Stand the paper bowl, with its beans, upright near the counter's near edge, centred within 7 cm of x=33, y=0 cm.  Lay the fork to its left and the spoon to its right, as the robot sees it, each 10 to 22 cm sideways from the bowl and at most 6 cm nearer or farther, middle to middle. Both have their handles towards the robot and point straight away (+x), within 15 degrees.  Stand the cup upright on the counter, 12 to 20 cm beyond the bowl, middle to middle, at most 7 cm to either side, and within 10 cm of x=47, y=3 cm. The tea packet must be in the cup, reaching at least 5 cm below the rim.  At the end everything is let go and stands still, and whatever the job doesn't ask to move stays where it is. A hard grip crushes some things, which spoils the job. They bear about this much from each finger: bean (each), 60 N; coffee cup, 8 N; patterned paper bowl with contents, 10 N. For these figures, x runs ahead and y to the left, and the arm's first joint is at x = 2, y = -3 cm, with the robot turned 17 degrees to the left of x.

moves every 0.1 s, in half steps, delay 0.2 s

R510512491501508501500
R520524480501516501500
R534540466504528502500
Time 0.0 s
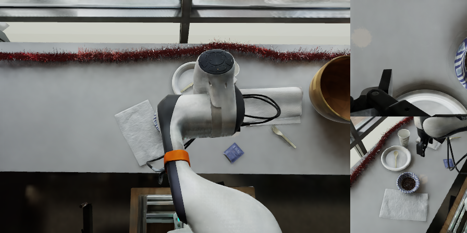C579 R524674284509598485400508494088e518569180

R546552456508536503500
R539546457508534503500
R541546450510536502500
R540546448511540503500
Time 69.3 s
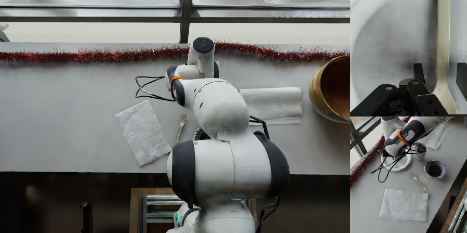C579 R520732338500600499443501582036e520594245

R494494500
R495496497
R496496496
R499498496
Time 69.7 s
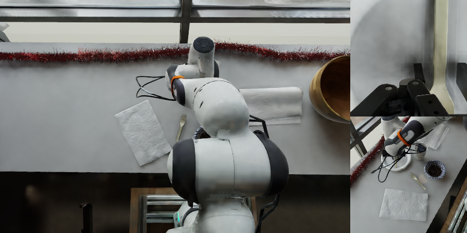C579 R520732339500600499442501582036e520595245

R500498494
R500498494
R499498496
R499498496
R497498494
R499498496500500500464
R499498496500500500464
R499498496500500500467
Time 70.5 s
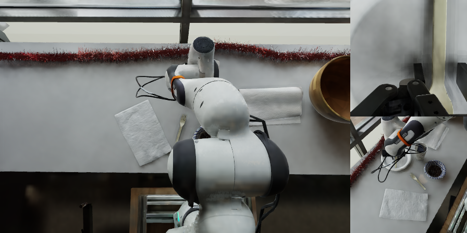C579 R520732339500600499442500582035e521595245

R499498496500500500476
R499498496500500500486
R499498496500500500489
R499498496500500500489
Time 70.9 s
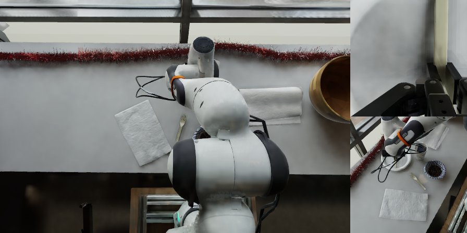C579 R520732339500600499442500582012e521595245

R499498496500500500489
hold
hold
hold
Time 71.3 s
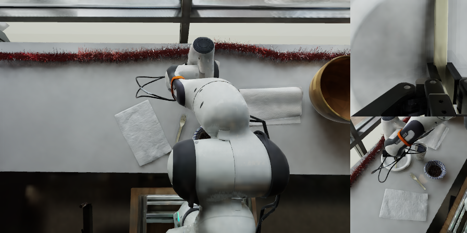C579 R520732339500600499442501582012e521595245

hold
R500482503
R500464503
R505428493
R509402484499498501490
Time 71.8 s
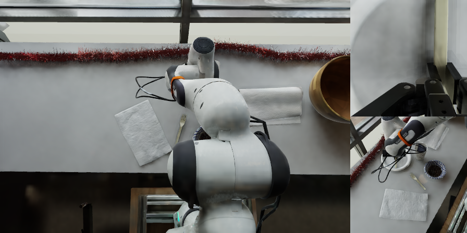C579 R520731339500600499442500582012e521594244

R520378463497494500490
R530364446496490501490
R539358433496486501490
R544358423496484501490
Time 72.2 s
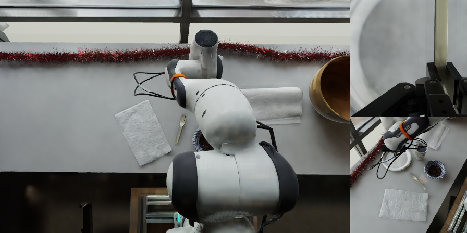C579 R521718338500600501441499581012e521588238

R547368415497482500490
R550378409497482500490
R550410406499480501490
R552438405497480503490
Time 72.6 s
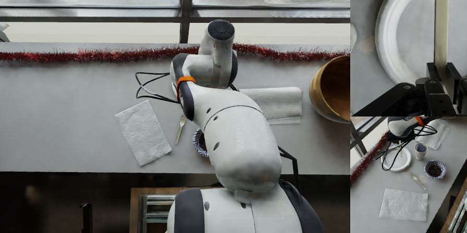C579 R527697329500600500435500576012e521578223

R553460409497480503490
R554476411497480500490
R554482411499480501490
R554484411499480501490
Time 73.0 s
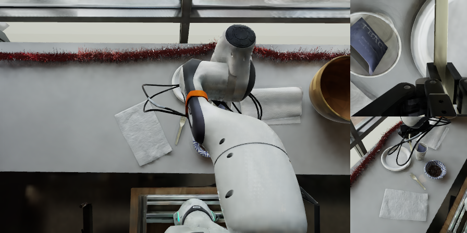C579 R535687317500600500428500569012e521572208

R542486433499484501490
R543488434500484500490
R546492432500482500490
R552494424500480500490
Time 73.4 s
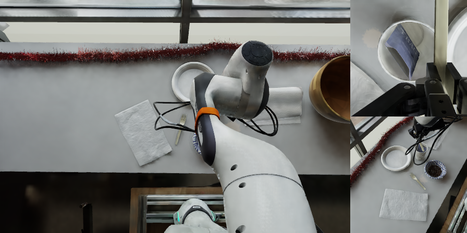C579 R542685305500600499422501562012e521570199

R546492440500484500490
R549494440501484499490
R552496438501482499490
R559500428503480497490
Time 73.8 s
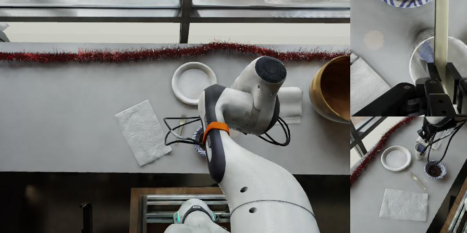C579 R548686295499600498417500555012e521569191

R551498443503484497490
R554506443503484495490
R556514442503482495490
R560522438503480495490
